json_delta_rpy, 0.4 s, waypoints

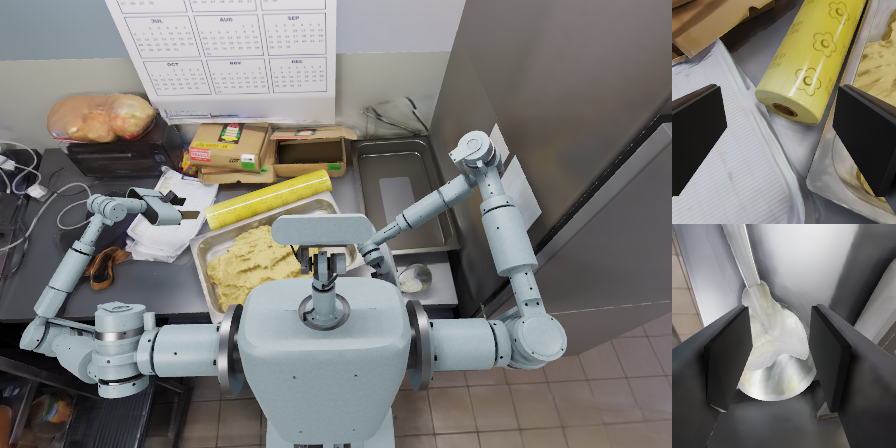R 330 -222 76, 22 -32 -92, 97 17 18, 38. L 551 457 171, 46 -46 -76, -70 -72 1, 70. Camera -198 -9 1271, 52 -2 -85, -2 -100 1

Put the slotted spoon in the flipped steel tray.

{"right": {"position": {"x": -25.6, "y": 26.9, "z": -23.0}, "rotation": {"roll": 0.8, "pitch": 10.3, "yaw": 8.3}}, "left": {"rotation": {"roll": -0.1, "pitch": 0.1, "yaw": 0.0}}}
